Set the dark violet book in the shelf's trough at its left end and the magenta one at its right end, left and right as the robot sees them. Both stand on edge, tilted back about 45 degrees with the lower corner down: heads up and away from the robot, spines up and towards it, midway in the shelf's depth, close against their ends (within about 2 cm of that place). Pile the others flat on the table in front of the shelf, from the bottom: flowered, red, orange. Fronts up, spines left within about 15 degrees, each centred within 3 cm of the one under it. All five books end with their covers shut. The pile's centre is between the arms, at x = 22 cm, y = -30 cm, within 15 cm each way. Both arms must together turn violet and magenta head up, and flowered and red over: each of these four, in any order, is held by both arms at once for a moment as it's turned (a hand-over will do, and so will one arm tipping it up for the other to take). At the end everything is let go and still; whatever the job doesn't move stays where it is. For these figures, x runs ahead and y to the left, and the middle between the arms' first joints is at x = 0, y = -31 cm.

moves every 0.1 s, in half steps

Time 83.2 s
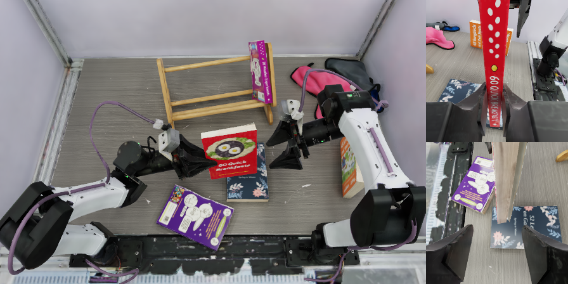C561 R534688342408539492496512599065 L502689340598485513511487401016

R493486496518488502500 L491470482516508489490
R494488500516492501500 L491472484518506489490
R495488503515494501500 L490470486518504489490
R495490503513494500500 L491472489518504491490
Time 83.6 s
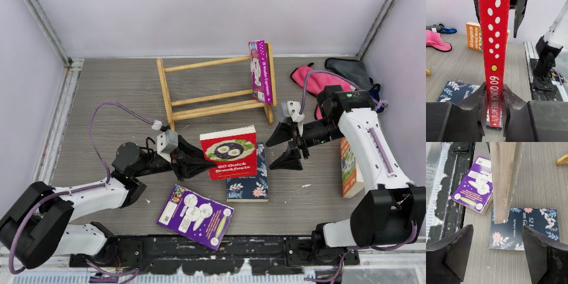C561 R533687342408538491494510599065 L502688338598484510508489401016

R495490503513494500500 L494476492515502492490
R497492501509496499500 L496476494513500494490
L497482497508500494490
L498488499505498497490
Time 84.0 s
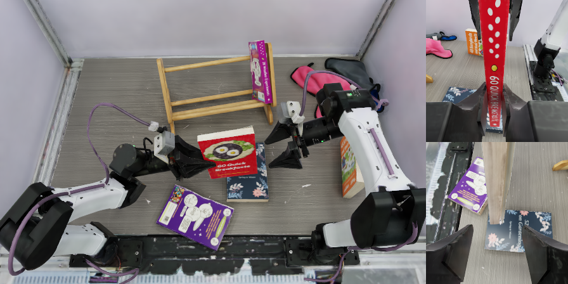C561 R533686342408538491492505600065 L501686338598480508507494400016

L500496500
hold
L501504503
L501508504
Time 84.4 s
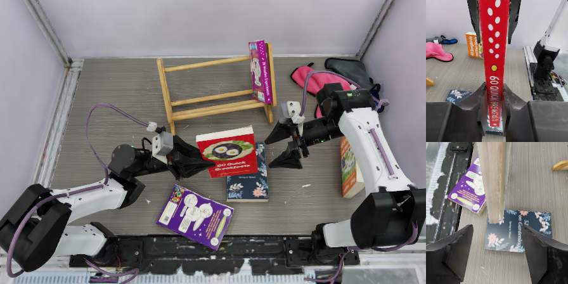C561 R533686342408538491492504600065 L501684337597479507507495400016

L501508504
L501508504
L501506504
L501504504
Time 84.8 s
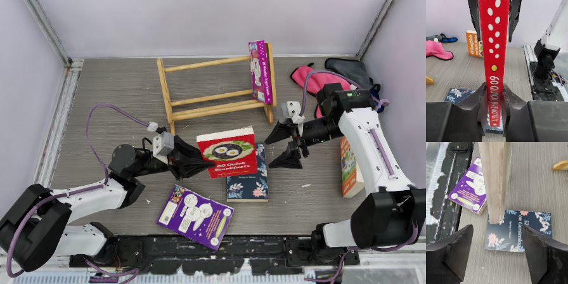C561 R533686342408538491492504600065 L501685337598480508507494400016

L501502504
hold
hold
hold
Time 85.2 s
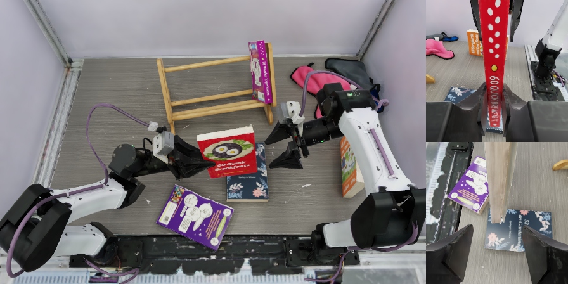C561 R533686342408539491492504600065 L501686338598480509508494400016

hold
hold
R485502499
R469502498499500502500
R444502498501500504496
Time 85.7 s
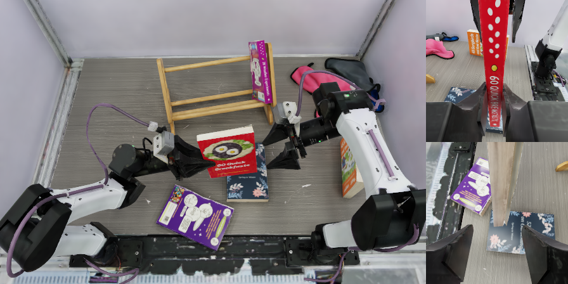C561 R531686341409539489490506599065 L501686338598480509508494401016

R429504499503502505500
R431506504502506507491
R440506516502508507494
R462506525501510504460
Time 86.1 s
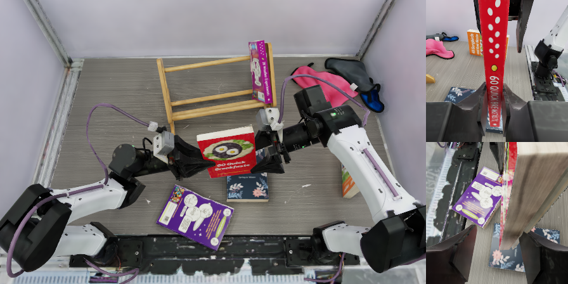C561 R520686338408538487488505599050 L501686338598480509508494401016

R478506528501510503460
R490506524501508503460
R494508511499504504480
R494510506501502503484
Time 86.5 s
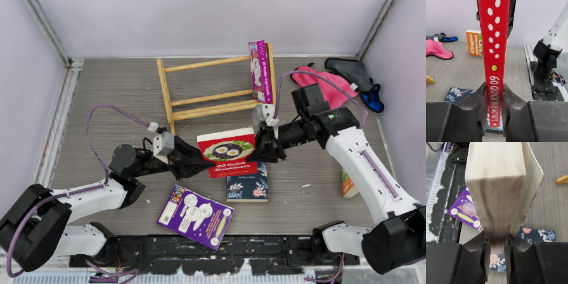C561 R519686340408538490492505600016 L501686337598480508507494400016

R494510504501500503485
R501506504501500503485 L489500501501500498540
R506502506 L477498499501500498540
R519506506496500501490 L456512492499498502536
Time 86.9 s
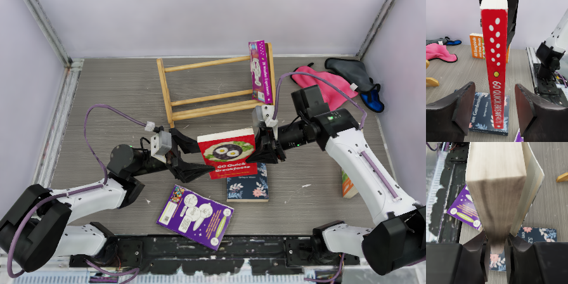C561 R519687340408539491493506600016 L499684339597478510510497401054

R529508508489502503490 L440538478492500510500
R535524509466508501490 L446580453484500524460
R533532509446514503490 L462612437477498537460
R525542506424520506490 L490644423471496556460
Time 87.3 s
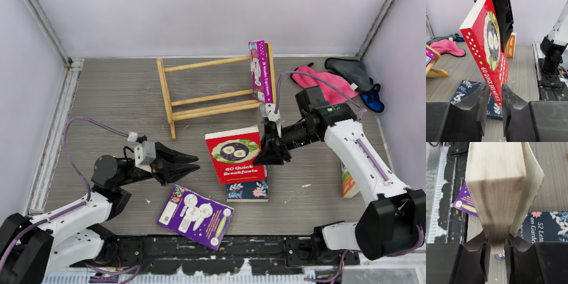C561 R525695342410542490501525597016 L491686334597481515516500401014

R520546503409524508490 L509670423470490572482
R518550497396530510490 L516680419473486594489
R518552491387534511490 L510692419479482615500
R516554495385536510490 L486676415498482632500
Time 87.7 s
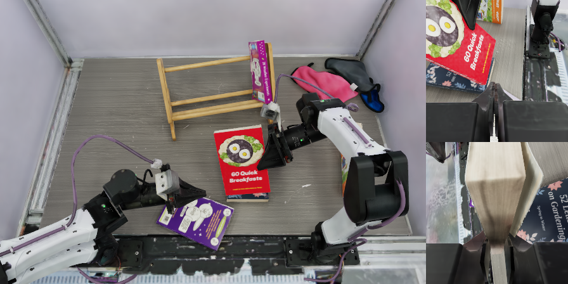C561 R530709344410540484516565574016 L497701318598511515515500401000

R515550501384538508490 L461652407518486641500
R508550513391534504490 L428650419542488647500
R503550522397530499490 L402656440560490649500
R497538527415524497490 L390664470576490645500
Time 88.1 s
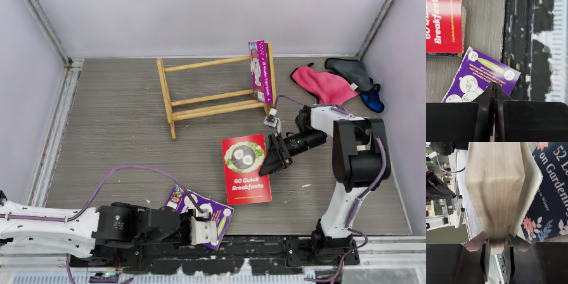C561 R532723345410535476528591529016 L496717298576562517502524403000

R497526535432518496490 L388650488586494634500
R497504533454514499490 L401618507583496606500
R498494525466512499490 L417584515575498580500
R499484510476510503490 L439550520558496553500
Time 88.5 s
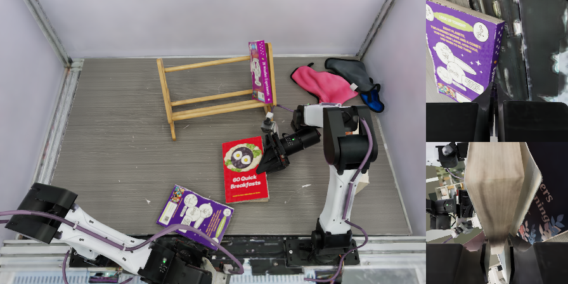C561 R532729349410534473533594508016 L485738295538581544476555420000

R500480506484508503490 L454528518544496538500
R501480509488506504490 L465510518530496525500
R501480509490506505490 L472500516520496517500
R502480507490506505490 L472498516515496513500
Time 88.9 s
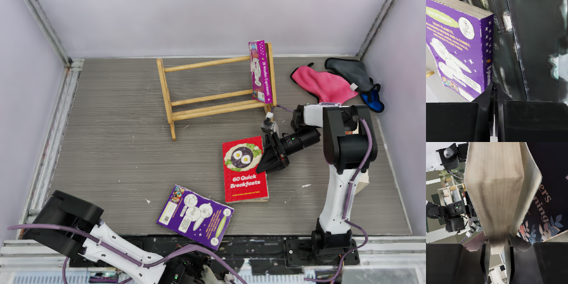C561 R532729349410534473533594506016 L484741296532578554472562427000

R501480504490506505490 L473498512510496514500
R501480503490506505490 L473500510510498514500
R501482503490506505490 L472500510509498516500
R499486502492504506490 L472500510509498516500
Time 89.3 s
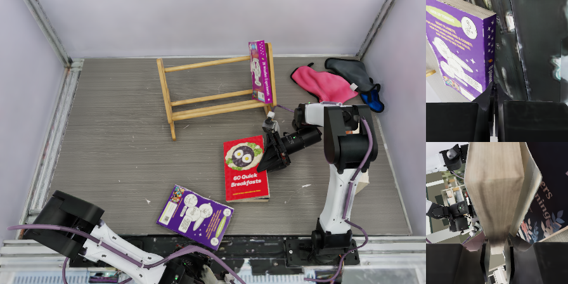C561 R532728349409533473533594503016 L483741296532577555472563428000

R496488501496504505490 L473500510508498515500
R496492501 L478498510506498513500
R496496501 L483498507503498509500
L488498504503500505500
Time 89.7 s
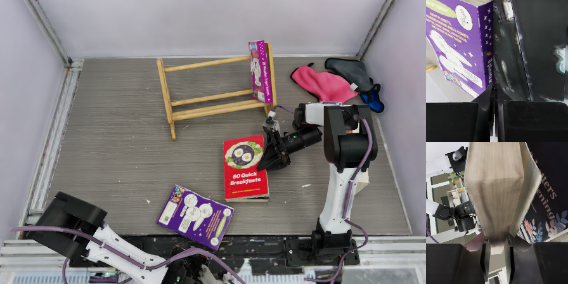C561 R532726350408530474531595500016 L481741297528577557470564429000

L493500502
hold
hold
hold
R502508501501498498490
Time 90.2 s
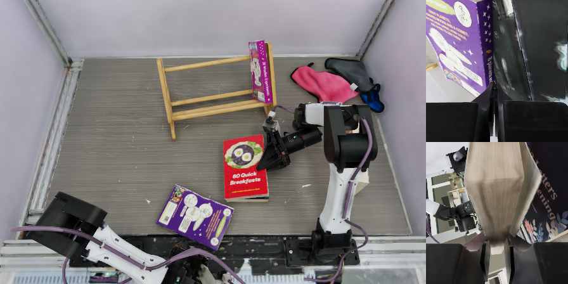C561 R532726350408530474531595500016 L480741297527577558469564429000

R503512505
R505520510
R506526515499496497490
R506528515499496489490
R506526515499496483490
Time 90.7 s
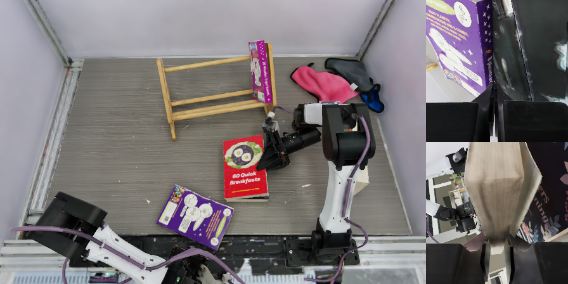C561 R532728351408530474531595498016 L480741297527577558469564429000

R506522508502496469514
R506522506502496454512
R509520505506496449527
R511522499506496445516
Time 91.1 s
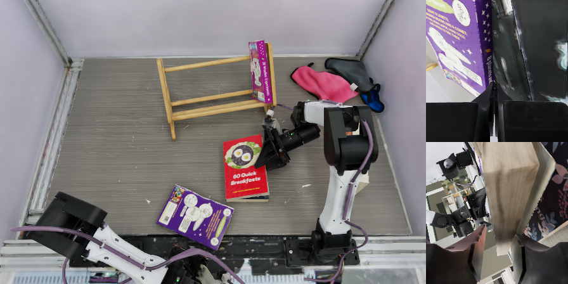C561 R532728352413541475543590498037 L480741297527577558469564430000

R528530492503496453524
R544536489501498458513
R560530484500496468509
R570518481502496475500
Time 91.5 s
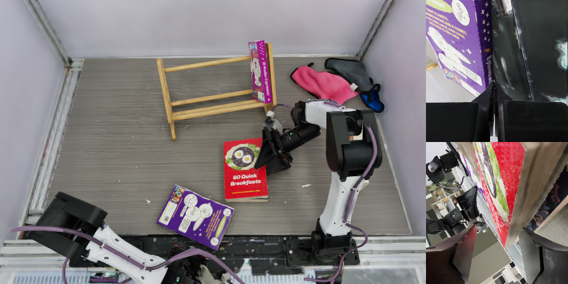C561 R535730351418552474554584497056 L480741297527577558469564430000

R561494476503490480500
R547474465506482483500
R495476458508458482460
R452484461513438481460
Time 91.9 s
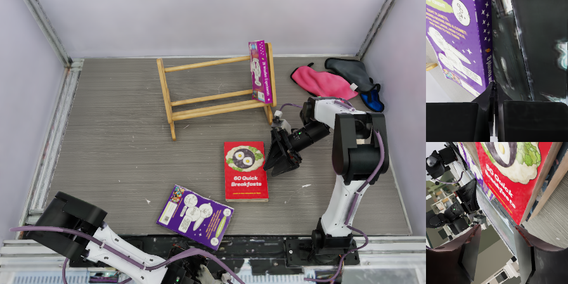C561 R538725347421554471556583499031 L480741297527577558469564430000

R403502468518420478460
R379520472520412479482
R375542475520416477489
R380558481524420478500
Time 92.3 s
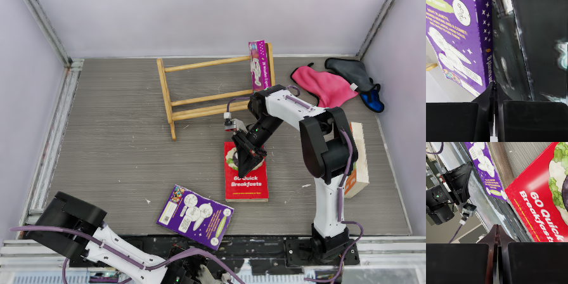C561 R514723342440559446552580531000 L480741297527577558469564430000

R393568486532426481500
R400576490537430485500
R426580494536440487500
R445584501535448489500
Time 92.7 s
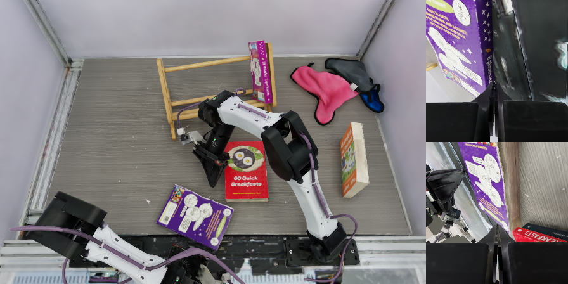C561 R495729337460567437538574555000 L480741297527577558469564430000

R474580508531460489500
R489574515528470490500
R501568522524480491500
R504568527521484492500
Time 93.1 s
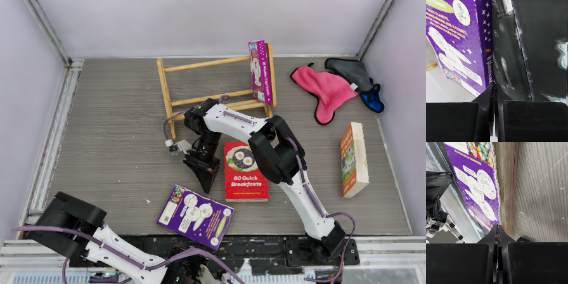C561 R492735335468571437533571562000 L480741297527577558469564430000

R501564528521486494500
R502560526519488494500
R503550524518488496500
R503544522518490496500
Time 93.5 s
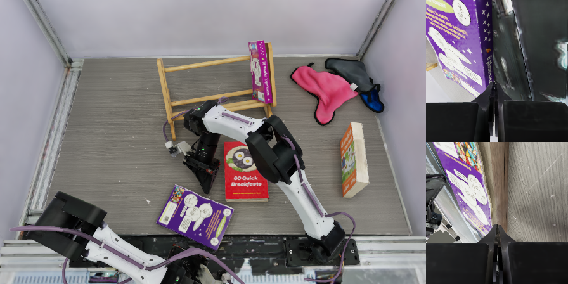C561 R492738336469571437533570563000 L480741297527577558469564430000

R503540522518490496500
R504540520516490495500
R506540519517490493500
R506538519517490493500
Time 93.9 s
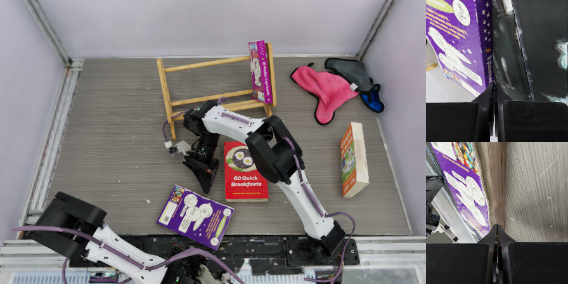C561 R492739336469572438533569564000 L480741297527577558469564430000

R507536517515490494500
R506528515512492496500
R504516512508494496500
R501504509505498497500
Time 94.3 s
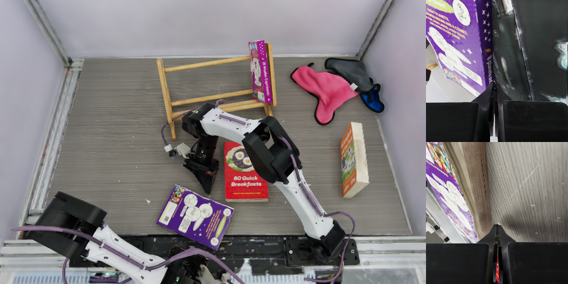C561 R492744338473576441532565569000 L480741297527577558469564430000

R499496504
R500494500
R499494497
R499494497
R499494497
R499496496
R501496496
R501496496
R501496496
R501496496
R501496496
R501496496
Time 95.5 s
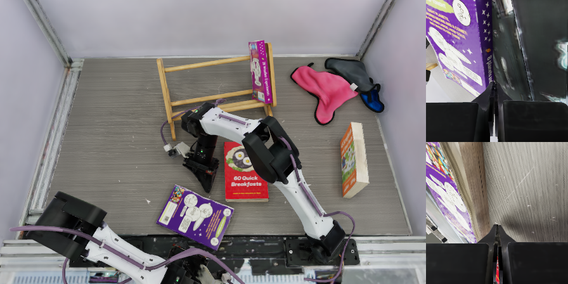C561 R492744339474577442531564570000 L480741297527577558469564430000

R501496498
R501498498
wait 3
R497500497 L503504505
R497500495 L504510508
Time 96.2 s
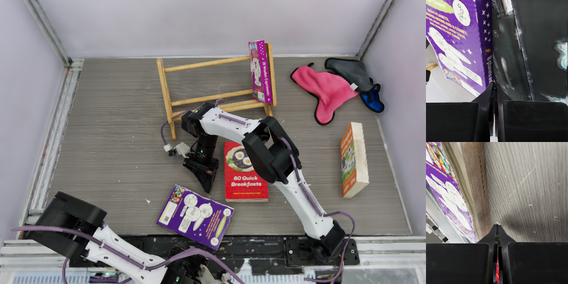C561 R492743338474577441532564570000 L480741297527577558469564430000

R494502487 L506516513
R492504479497498501500 L509520516
R487502462493498502500 L510518520
R482498452488500504500 L510518520
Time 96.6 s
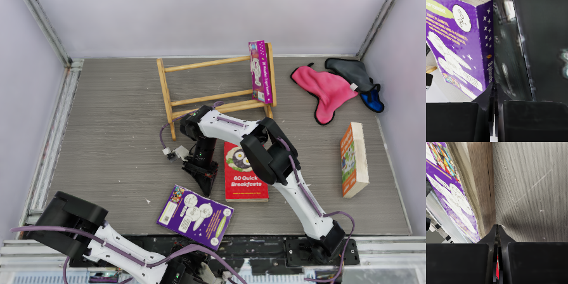C561 R492744335475575439532566568000 L481742299528577557470564429000

R477494444484502505500 L508512520502498501500
R475488441481502506500 L508508521504498501500
R474484445481502506500 L508498528513498500500
R471480440480502508500 L510490535518496497500
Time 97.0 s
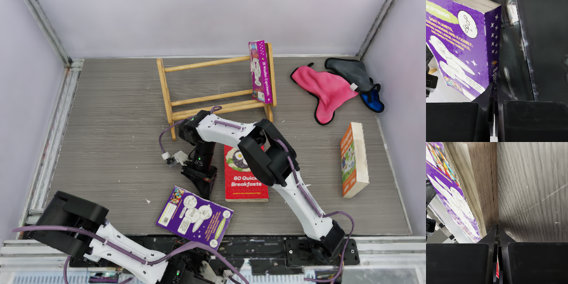C561 R491745332476574437533567566000 L482743299529577557469564429000

R473480441479502508500 L512478540523496495500
R473480441479502508500 L514468547528494492500
R472478438479502508500 L515454549530494493500
R472478438477502507500 L516440554532494492500
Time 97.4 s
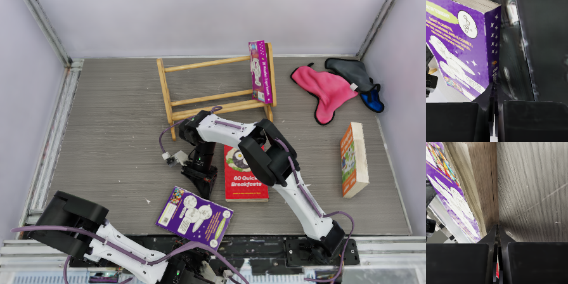C561 R491745332475574437533567566000 L482743299529577557469564429000

R474480439477502507500 L516430554535494490500
R473480441477500507500 L518422554535494489500
R475480441477500507500 L516420552537494489514
R475480443479500508500 L517420550540494488507
